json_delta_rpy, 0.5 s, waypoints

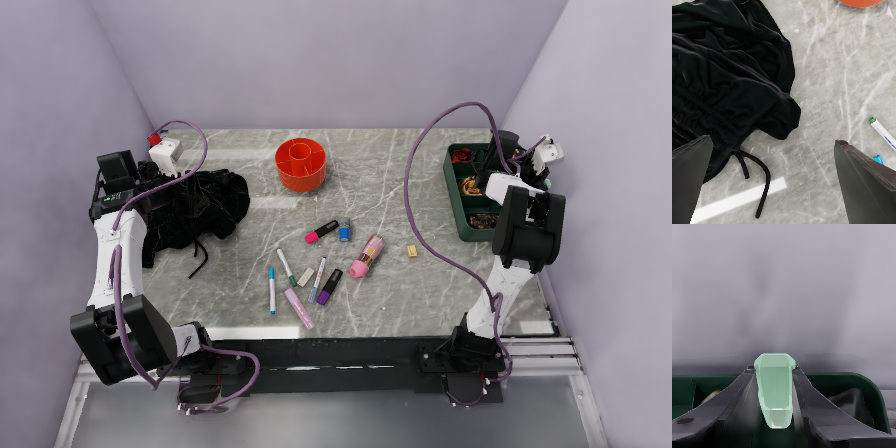R 410 -559 160, 3 -99 -14, -100 -3 0, 25. L 332 334 217, 73 -33 -60, -32 -94 12, 86. Camera -175 11 956, 50 -2 -86, -1 -100 2

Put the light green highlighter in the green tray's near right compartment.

{"right": {"position": {"x": 3.9, "y": -6.1, "z": -60.0}, "rotation": {"roll": 0.5, "pitch": 1.0, "yaw": 0.5}, "grip": 0.00}, "left": {"position": {"x": 0.4, "y": 0.1, "z": 0.9}, "rotation": {"roll": 0.4, "pitch": 0.2, "yaw": 0.3}}}
